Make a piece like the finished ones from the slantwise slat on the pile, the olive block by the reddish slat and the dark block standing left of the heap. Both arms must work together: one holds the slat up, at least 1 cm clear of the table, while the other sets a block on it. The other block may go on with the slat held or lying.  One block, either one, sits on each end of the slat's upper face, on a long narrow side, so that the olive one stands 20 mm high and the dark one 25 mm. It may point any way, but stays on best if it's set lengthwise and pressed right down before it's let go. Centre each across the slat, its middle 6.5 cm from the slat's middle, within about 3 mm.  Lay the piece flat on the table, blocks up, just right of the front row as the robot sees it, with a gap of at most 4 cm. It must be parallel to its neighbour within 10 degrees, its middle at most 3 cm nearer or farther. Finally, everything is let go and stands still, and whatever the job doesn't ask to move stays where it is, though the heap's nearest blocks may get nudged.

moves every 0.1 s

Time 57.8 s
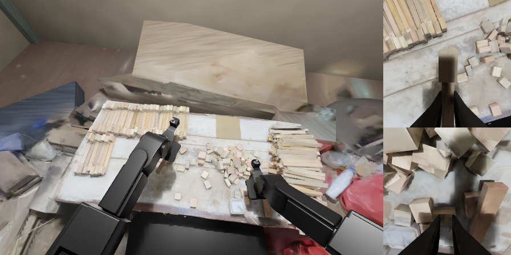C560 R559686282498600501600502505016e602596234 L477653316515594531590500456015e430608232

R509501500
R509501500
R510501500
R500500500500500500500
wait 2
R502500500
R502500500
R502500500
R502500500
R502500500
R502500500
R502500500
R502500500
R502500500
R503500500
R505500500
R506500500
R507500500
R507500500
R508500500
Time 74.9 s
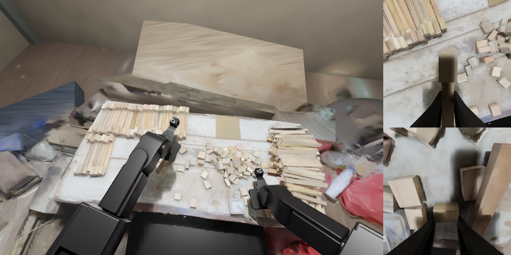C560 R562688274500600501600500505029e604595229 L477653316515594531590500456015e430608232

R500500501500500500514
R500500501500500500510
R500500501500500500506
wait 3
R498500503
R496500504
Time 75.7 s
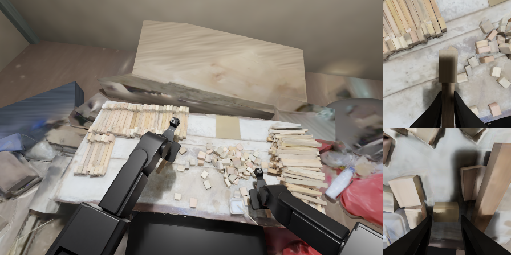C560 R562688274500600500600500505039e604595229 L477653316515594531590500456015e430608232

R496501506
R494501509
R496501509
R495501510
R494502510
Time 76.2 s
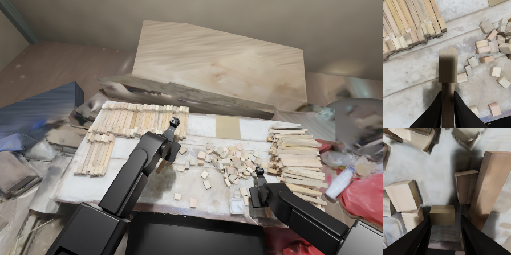C560 R564688276501600500600499504039e604595230 L477653316515594531590500456015e430608232

R494502510
R492502509
R492502507
R492502505
R492501505
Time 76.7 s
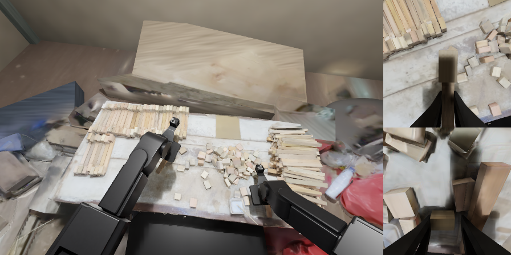C560 R564689277501600500600499504039e604595231 L477653316515594531590500456015e430608232

R492501504
R492501504
R492501504
R493500504
R496500502
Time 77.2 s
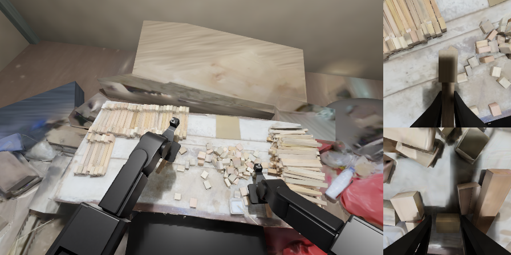C560 R562689279501600501600499504039e603596232 L477653316515594531590500456015e430608232

hold
hold
hold
R499500500500499501462
R500500500500499500462
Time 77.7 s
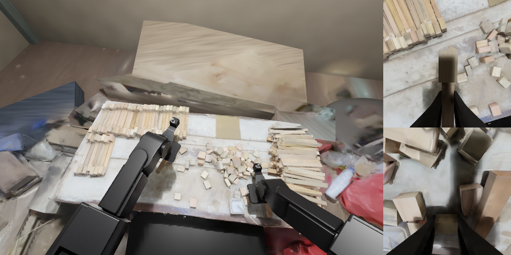C560 R562689279500600501600500505028e603596232 L477653316515594531590500456015e430608232

R502500500500500500473
R501500500500500500473
R501500500500500500473
R501490500
R502479500
R497472501
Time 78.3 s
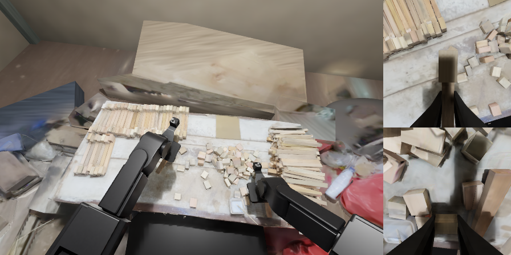C560 R561686279499600499600501504028e603596232 L477653316515594531590500456015e430608232

R499471500503498501490
R486473499509494506490
R473475497513490510490
R463476494517488512490
R458476498520487514490
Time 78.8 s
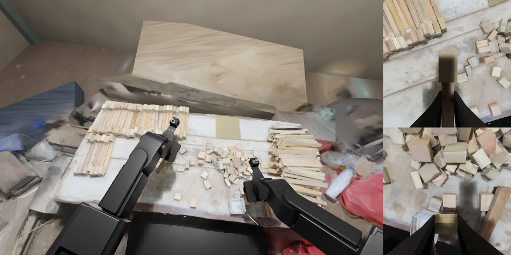C560 R549672283484596522598512519029e607593227 L477653316515594531590500456015e430608232

R455477495519486515490
R458478496520486514490
R457478494519486514490
R457480492518486514490
R456480492519486514490
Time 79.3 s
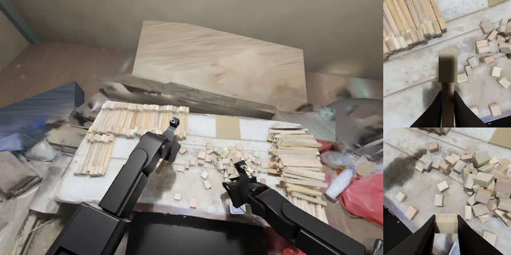C560 R526659287453573550585522548029e607593224 L477653316515594531590500456015e430608232

R454481493519486514490
R453483493518486514490
R452484495518486514490
R453482501520486514490
R454481504520487514490
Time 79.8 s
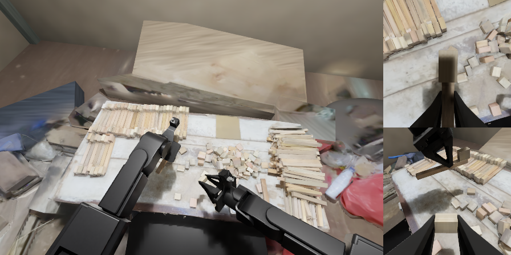C560 R504648288425536556564517575029e601597228 L477653316515594531590500456015e430608232

R453483502519487513490
R453483501520486513490
R455486502518488512490
R458490504515489510490
R462499505508493506490
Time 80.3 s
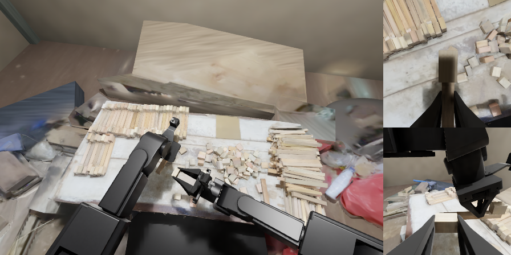C560 R482638290411500546546501589029e588602240 L477653316515594531590500456015e430608232

R467506507503497502490
R471509507
R471509506
R478507506
R484505503
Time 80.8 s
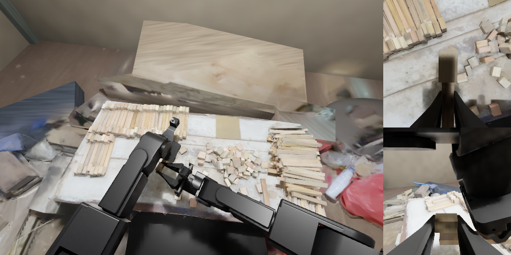C560 R469641295410498544544501590029e576605246 L477653316515594531590500456015e430608232

R493504499
R496502498
R497500497
R497500497
R497499497
R497499497
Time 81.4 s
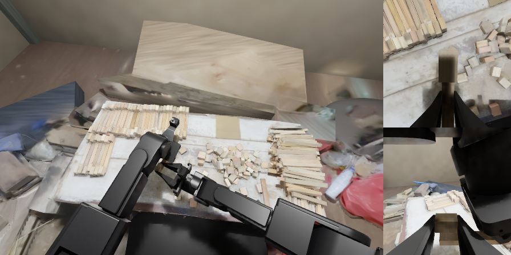C560 R469642295410499544544501590029e575606247 L477653316515594531590500457015e430608232

R497499498
R498499499
hold
hold
hold
R499505500
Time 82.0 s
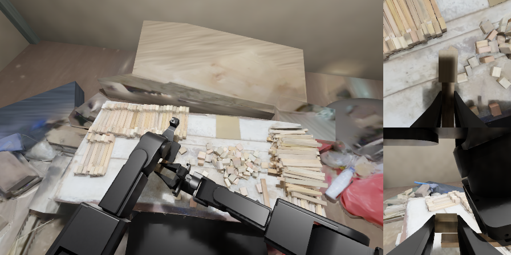C560 R468641295410498544544500590029e574606247 L477653316515594531590500457015e430608232

R498510501
R497510501
R498509501
R499508501
R499509501
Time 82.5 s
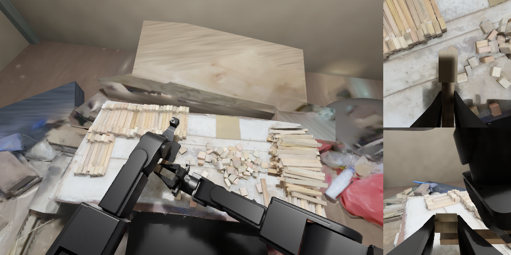C560 R467645295410498544544500590029e572606248 L477653316515594531590500457015e430608232

R500509500
R500509500
R500507500
R500504500
R500502500
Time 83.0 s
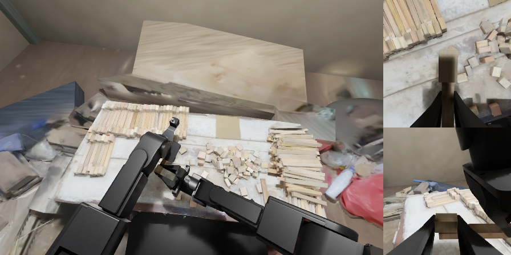C560 R467648296410499544544500590029e570606249 L477653316515594531590500457015e430608232

hold
hold
hold
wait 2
R500501499500500500521
R500501499500500500521
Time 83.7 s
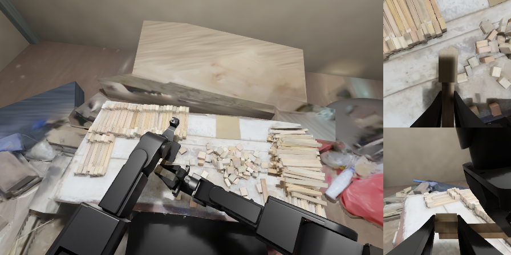C560 R467648296410499544544500590037e570606249 L477653316515594531590500457015e430608232

R500501499500500500519
hold
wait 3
R506499497
R512498494
R521496490
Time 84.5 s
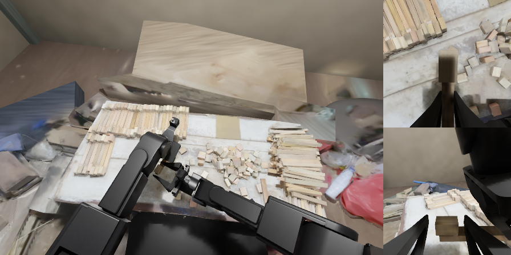C560 R467646295410497544544500590048e572606248 L477653316515594531590500457015e430608232

R530497487
R537499486 L492501501
R539496490 L484502503499499500490
R539491499 L470508505499495500490
R540490504 L463513507500492500490
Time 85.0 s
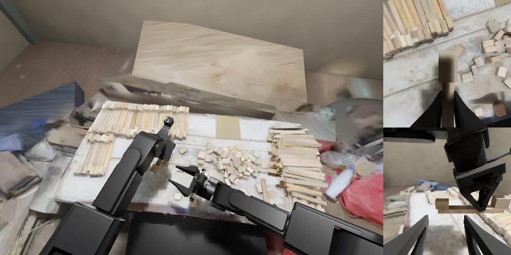C560 R482644291409498542542500591048e585603245 L471654317515594532591499459015e427607232

R528493505 L473512503499494501490
R526494506 L474514502498494501490
R528492507 L472517503499493500490
R529493508 L470516502498493501490
R526496509 L466517502498493501490
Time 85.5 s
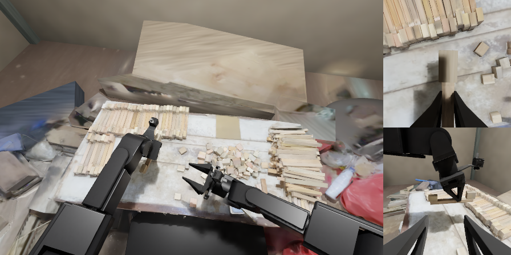C560 R492643293409499542542500591048e594599244 L459660319511594533595500469015e423606231

R517494506 L468517504499492500490
R513493506 L469516503498493501490
R512496506 L469516503498492501490
R510497505 L467515506499491501490
R508497505 L471512507499493501490
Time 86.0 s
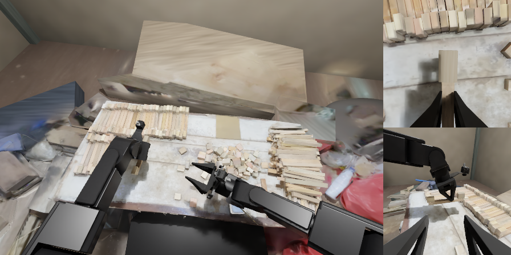C560 R494642293409499542542500591048e595598244 L446668321507594532598500480015e420605232

R508497505 L468513507499493501490
R508497505 L466514508500492500490
R508497505 L469513506499492500490
R507498504 L468514505498493501490
R503499502 L470515507499493500490
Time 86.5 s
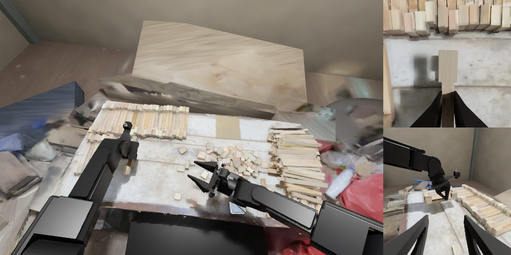C560 R496641294410499543543500590048e597598244 L433674323503594533600500491015e418604234

L475511506499495500490
L477511503499497501490
L481512504
L483510503
L484508503
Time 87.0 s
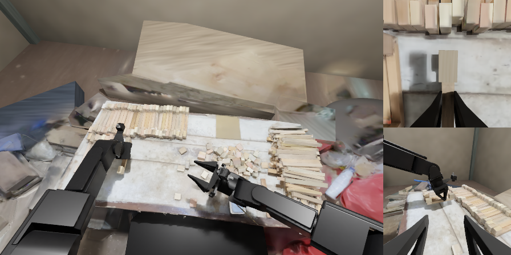C560 R496641294410498543543500590048e597598244 L425679325502595532600500494015e415603238

L487507503
L488506504
L488505504
L489504503
L490504503
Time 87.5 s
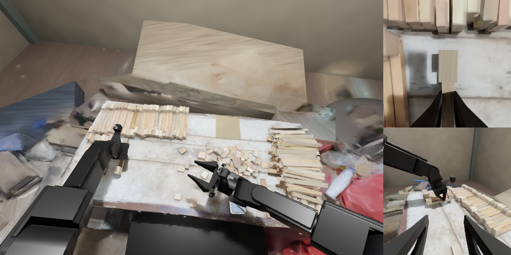C560 R496641294410498543543500590048e597598244 L421683325502595532600500494015e414601240

L491504503
L491503504
L493501503
L496500502
L498499502
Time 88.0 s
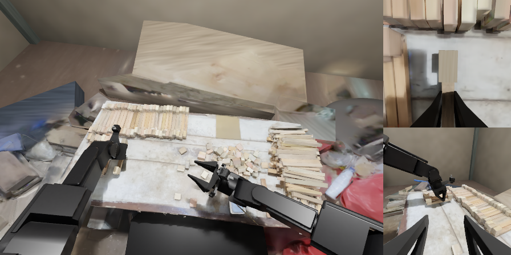C560 R496641294410498543543500590048e597598244 L419684325501595532600500494015e413601242

L498499502
L498499503
L498499503
L498499502
L499499502
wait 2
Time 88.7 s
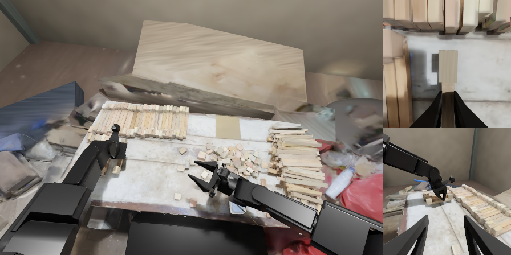C560 R496641294410498543543500590048e597598244 L419684326501595532600500494015e413601242

hold
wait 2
L494502501500499500509
L489504501
L485506501
L485506500
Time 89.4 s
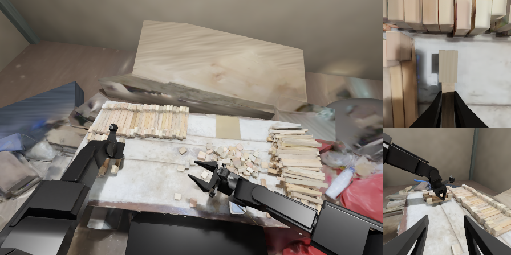C560 R496641294410498543543500590048e597598244 L415685327501595533600500495015e412600244

L490505499
L493505499
L494505500
L493505500
L495505499
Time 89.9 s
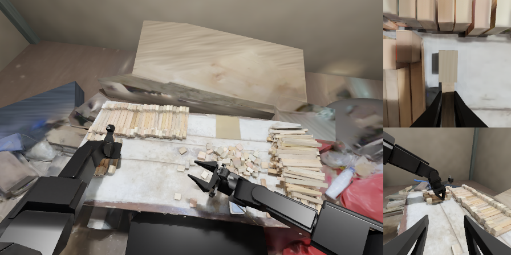C560 R496641294410498543543500590048e597598244 L411687328501595533600500496015e411599247

L497506498
L500506498
L501505499
L503503499
L503503498
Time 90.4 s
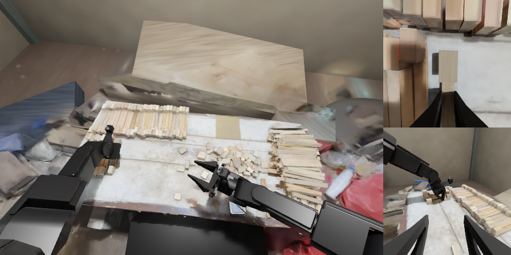C560 R496641294410498543543500590048e597598244 L410688328501595533600500497015e411598248

L503503498
L504503498
L504503498
L504503497
L503502497
L502502497
L502501499
hold
hold
L500500500
L499499500
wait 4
L501499500500500500526
L501499500500499500526
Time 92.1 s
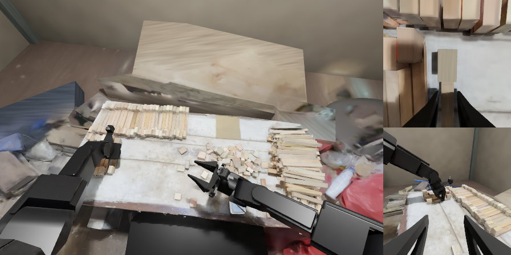C560 R496641294410498543543500590048e597598244 L411688328501595532600500496032e411598248

L500499501501499500516
hold
hold
hold
hold
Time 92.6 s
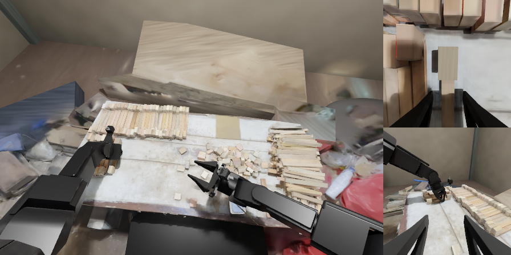C560 R496641294410498543543500590048e597598244 L410689327501595532600501496040e411598247

L499491498
L498483496
L500471495
L495460496503500500500
L493450496504501501500
